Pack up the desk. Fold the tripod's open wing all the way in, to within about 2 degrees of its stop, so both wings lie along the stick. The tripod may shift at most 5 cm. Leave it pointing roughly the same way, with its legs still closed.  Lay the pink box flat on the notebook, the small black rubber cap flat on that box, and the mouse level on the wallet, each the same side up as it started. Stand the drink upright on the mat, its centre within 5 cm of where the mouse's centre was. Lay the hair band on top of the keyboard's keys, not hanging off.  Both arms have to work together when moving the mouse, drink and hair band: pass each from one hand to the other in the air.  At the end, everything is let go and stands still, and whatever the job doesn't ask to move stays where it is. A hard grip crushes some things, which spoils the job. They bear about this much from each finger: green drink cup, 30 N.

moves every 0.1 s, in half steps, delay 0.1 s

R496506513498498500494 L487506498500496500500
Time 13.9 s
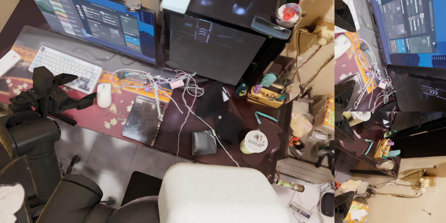C572 R640698283492558581600499510093e578693197 L431703348554558561576499435092e423690235

R495512525496494499494 L475514497498492500500
R490526553489488498487e545486491 L448530492496482503500
R485536572487484496487e564480494 L427542490494476503500
R473550591481476496487 L406554485493470503500e494494471
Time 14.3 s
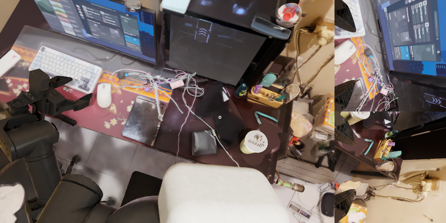C572 R639701291489561578599499515084e583692198 L424706347548559565581499442092e424691233

R471558605479474496487 L391560486493466505500e490492471
R470556610481472496487 L386562479491466504500
R467558604481472496487e561468572 L388560481490466502500
R460566589482468493487e549470564 L386558479489464498500
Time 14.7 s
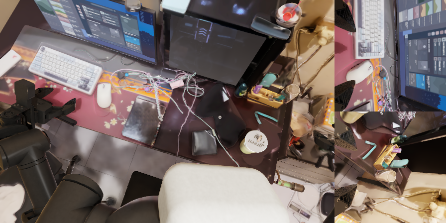C572 R633713311478572566595499532067e595687207 L403718344530564571593499462092e424690229

R449574573484464493487 L388552479490462492500
R439586552484462493487 L385548475489462484500
R434588539486458492487 L383544473490462480500e464488527
R442590527488456492487 L379538474490462478500e455482531
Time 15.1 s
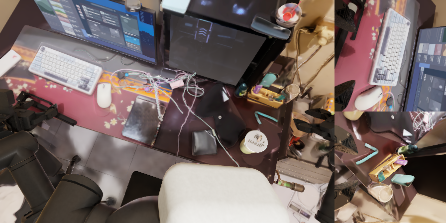C572 R621731325465581548580499560049e602682221 L377729339515568572599487491092e421689234

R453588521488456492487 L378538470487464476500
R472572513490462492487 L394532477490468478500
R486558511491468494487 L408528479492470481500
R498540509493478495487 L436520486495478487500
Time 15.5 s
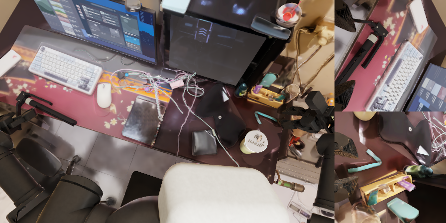C572 R613746328458585531559500580033e603677230 L356737334509572569595473516092e413686241

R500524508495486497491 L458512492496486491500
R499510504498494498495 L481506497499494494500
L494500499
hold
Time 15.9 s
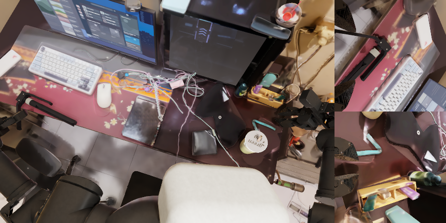C572 R613749329458586527555501584025e604674236 L350739333508573568593469522092e410684244

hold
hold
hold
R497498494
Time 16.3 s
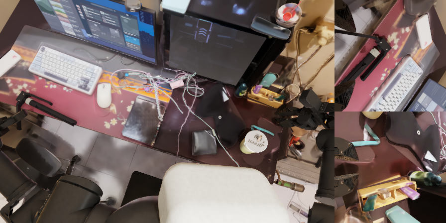C572 R613749329458586527555501584025e604675235 L350738333508573568593469522092e410684244

R495494485502498500500
R489496465500496500500
R488498449500494500500
R483502444500494500500
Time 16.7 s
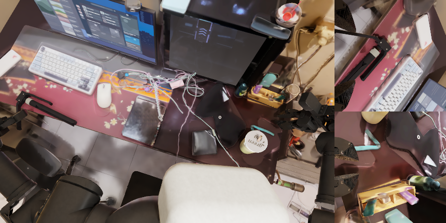C572 R612748325457586527553500585025e604677231 L350738333508572568593469522092e410684244

R485508442500494500500
R486510458
R492510469
R497504484
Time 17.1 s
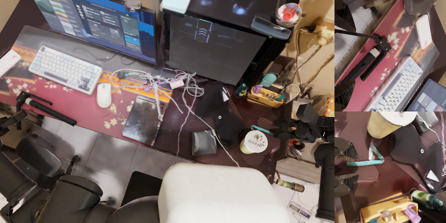C572 R608749316457586525550499587025e604680221 L350738333508572568593469522092e410684244

R501502494
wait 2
R500502500
R500506500
R500506500
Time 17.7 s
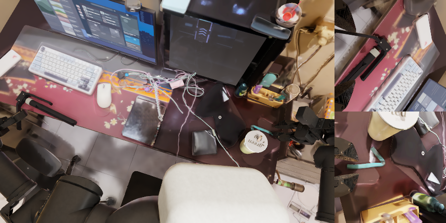C572 R609750315457586526550499587025e604680220 L350738333508572568592469522092e410684244

R498506500
R494508501500498500500
R494508501
R496508501
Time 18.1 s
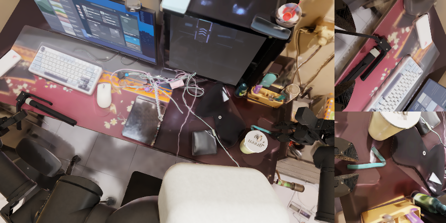C572 R608751315457586525550500587025e604680220 L350738333508572568592469522092e410684244

R498506502
R496508503
R496508503
R496508501
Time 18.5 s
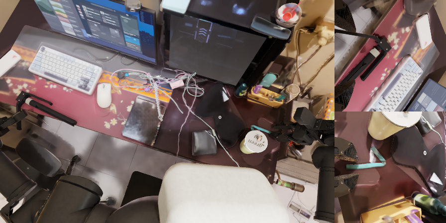C572 R608753315457586525550500587025e604680220 L350738333508572568592469522092e410684244

R496508501500498500500
R496506501
R496508501
R498508502
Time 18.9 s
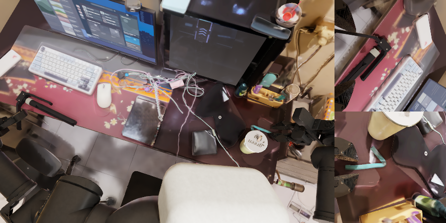C572 R607754315456586525549500587025e603681221 L350738333508572568592469522092e410684244

R498510500
R498506502
R498506500
R498508502
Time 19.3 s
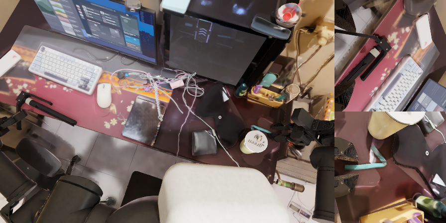C572 R607755315456586525549500587025e603681221 L350738333508572568592469522092e410684244

R498508500
R498508500
R500508500
R500508500
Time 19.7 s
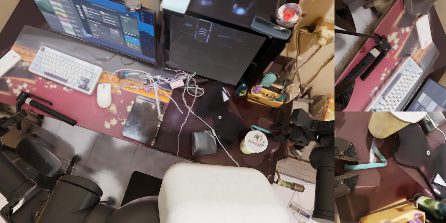C572 R607757315456586525549500587025e603681222 L350738333508572568592469522092e410684244

R498508500
R498508500
R498508500
R498508502
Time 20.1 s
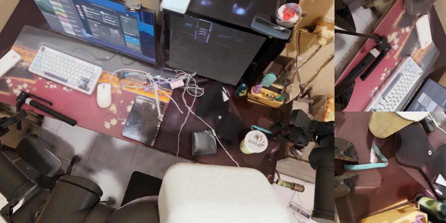C572 R607758315456586525549500587025e603681222 L350738333508572568592469522092e410684244

R498508502
R498508500
R500508500
R500510500
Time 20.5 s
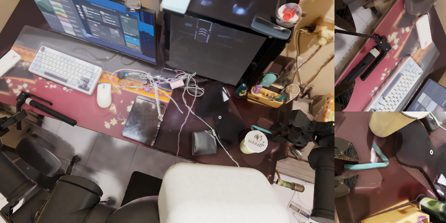C572 R607760316456586525549500587025e603681223 L350738333508572568592469522092e410684244

R500500500
R500500500
hold
hold
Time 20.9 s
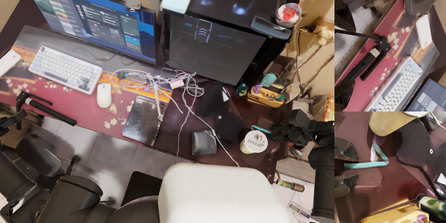C572 R607759316456586525549500587025e603680223 L350738333508572568592469522092e410684244

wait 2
R495502497 L495512497
R491502496500496500500 L492524491
R493500497500496500494 L491544485498498500500
R498500498500498500494 L491556483
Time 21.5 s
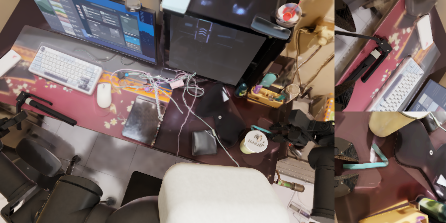C572 R607760316456586525548499588024e603681223 L349741332508572569593469521092e411684244

R500502498500500500487 L497562486
R500502498500500500488 L502562491500496500500
R500502500500500500490 L520548498
R500502500500500500492 L535532503
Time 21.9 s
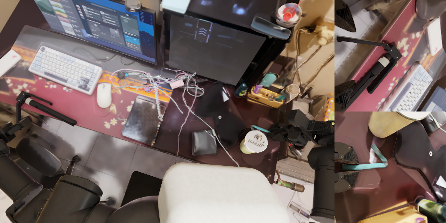C572 R606759316456586524548499588011e603681223 L350754330506573568592469524092e414686244

R500502498500500500493 L543512514
R500500498498500500495 L551504521
R500500500498500500495 L554500528
R500502500500500500504 L555498530
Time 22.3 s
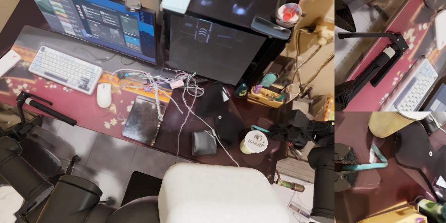C572 R606759316456586524548500588011e603680223 L358756332506573568592469524092e419689244

L550496537
L544496540
R500498498 L536496540
R500494498 L529496537
